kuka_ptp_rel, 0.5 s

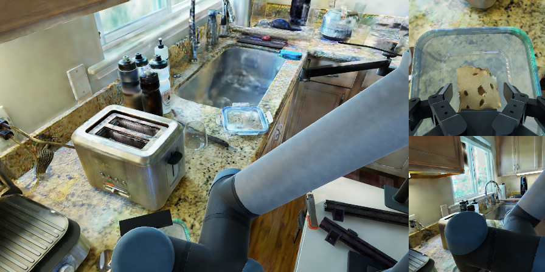R joints -166 -72 123 -152 -113 61, 493 161 44, 25 -34 -91, -76 -65 3, 75. Camera 279 372 628, 34 -70 -63, -90 -44 0

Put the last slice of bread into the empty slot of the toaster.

PTP_REL {A1 -0.05, A2 0.74, A3 0.21, A4 -0.96, A5 0.01, A6 -0.04}
